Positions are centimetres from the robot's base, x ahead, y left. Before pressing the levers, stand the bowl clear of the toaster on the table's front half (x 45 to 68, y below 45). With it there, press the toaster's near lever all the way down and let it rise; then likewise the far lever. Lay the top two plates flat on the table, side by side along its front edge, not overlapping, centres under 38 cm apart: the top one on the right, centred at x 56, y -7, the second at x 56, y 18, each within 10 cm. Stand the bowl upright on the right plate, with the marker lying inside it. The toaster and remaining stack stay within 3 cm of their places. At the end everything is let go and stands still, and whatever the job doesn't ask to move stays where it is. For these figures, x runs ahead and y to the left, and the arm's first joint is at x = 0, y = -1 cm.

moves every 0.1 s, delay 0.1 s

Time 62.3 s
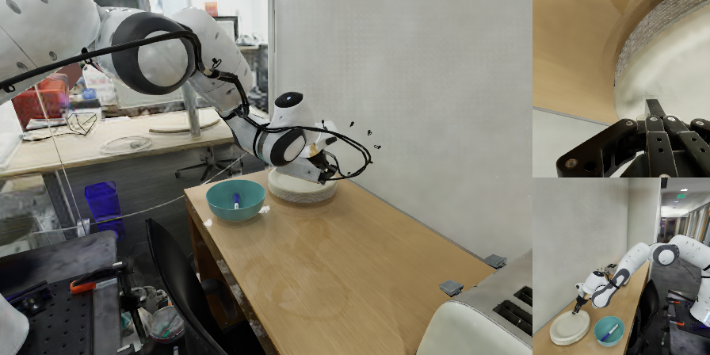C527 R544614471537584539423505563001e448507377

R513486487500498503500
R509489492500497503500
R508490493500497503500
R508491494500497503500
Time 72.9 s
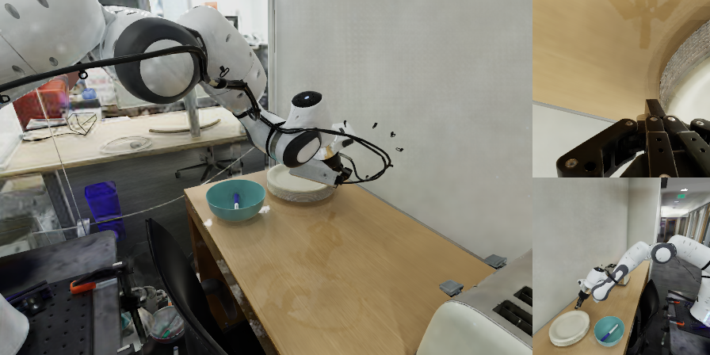C527 R551613464535585538422504563001e453507372

R500500501501499500538
R500500501501499500538
R500500501501499500535
R500500501500499500525
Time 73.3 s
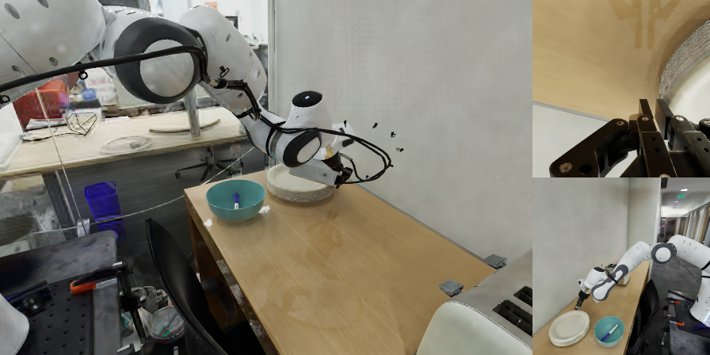C527 R551613464535586538422503563018e453507372

R500500501500499500516
R499500501500499500507
hold
hold
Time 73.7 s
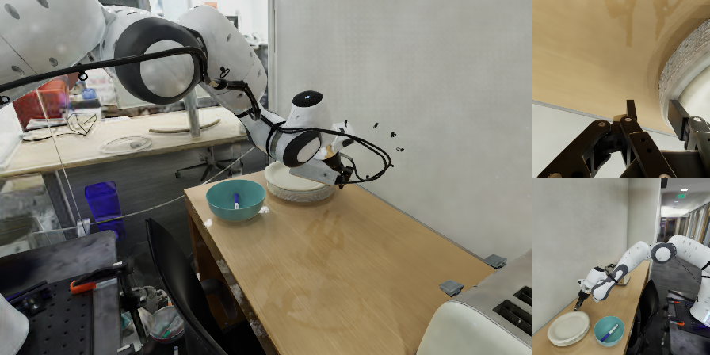C527 R551613464535585539422503562038e453507372

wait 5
R498501502
R495502504
R492503506
R490504508
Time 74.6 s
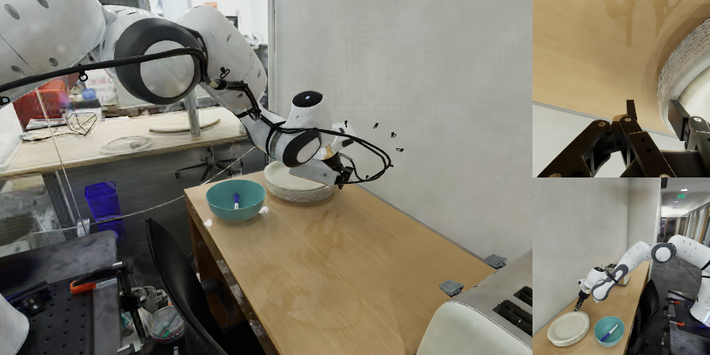C527 R550613465534586539421503562039e453507372

R490504509
R488505509
R489506509
R491505509
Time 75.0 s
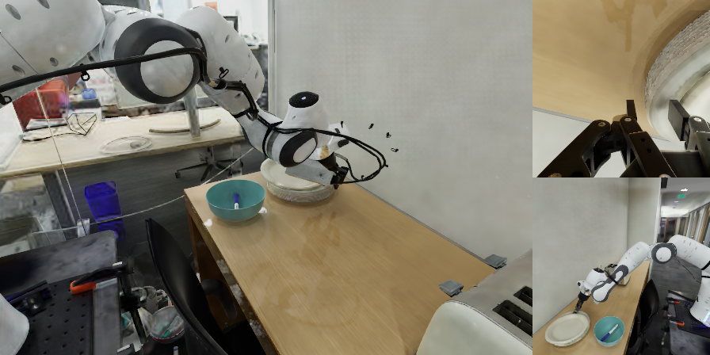C527 R547615467533586539420502561039e452507373

R495503506501502498500
R499501504501503498500
R503487502501503498500
R504473501501503497500
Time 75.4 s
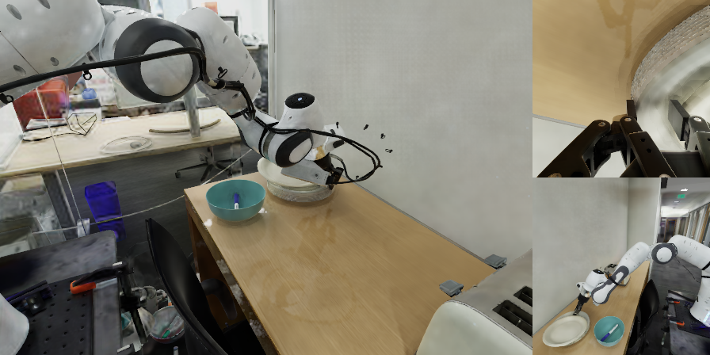C527 R544616469531586539420502560039e451507374

R496462503498502496500
R487456504495500496500
R472464506490497495500
R460475506486495494500
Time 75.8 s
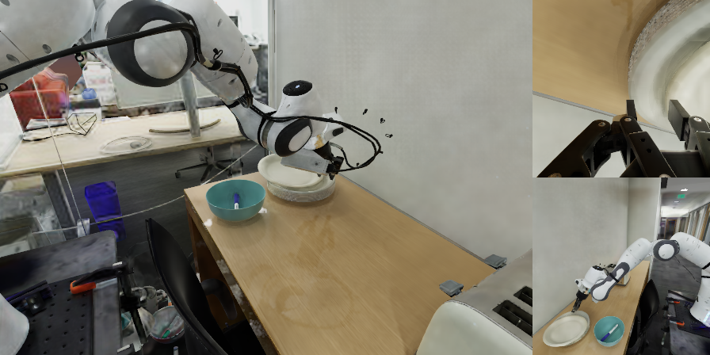C527 R543607471533586539419505558039e449501375

R463485503486496494500
R461491503485495493500
R462492502484494493500
R469492501486495493500
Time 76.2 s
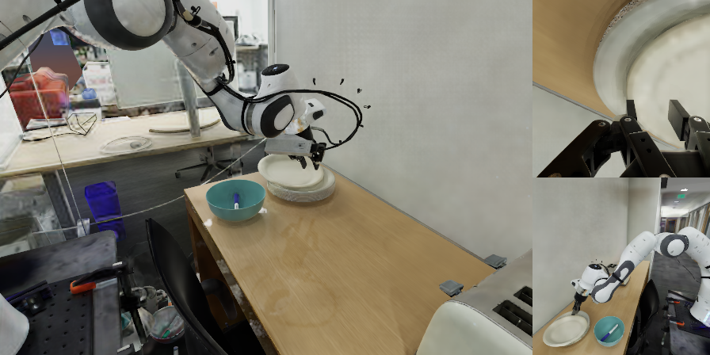C527 R531602475534589530415516550039e440493381

R468489503486495492500
R465487505485494492500
R470488505487495492500
R467487508486494492500
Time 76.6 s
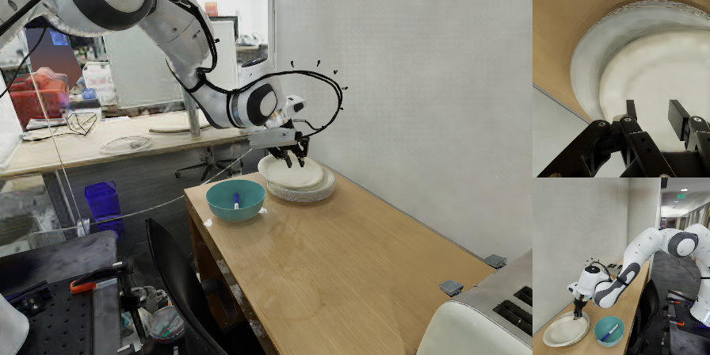C527 R520602476536591520412526539039e431488386

R465486508486493491500
R471487507488494492500
R468486509488494491500
R470486509487494491500
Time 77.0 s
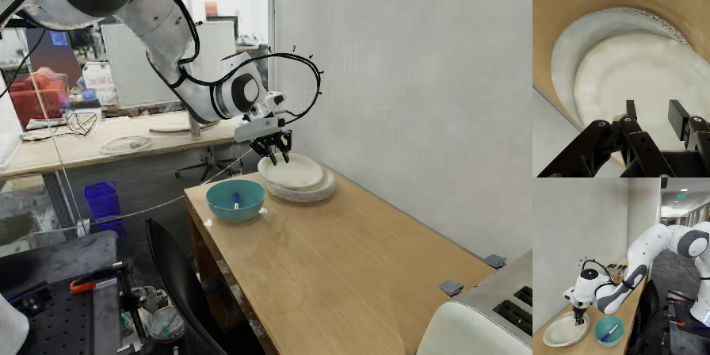C527 R508600479539592511410535527039e423486389

R471486510488494491500
R475486510490495491500
R481487510492496491500
R487488509494497492500
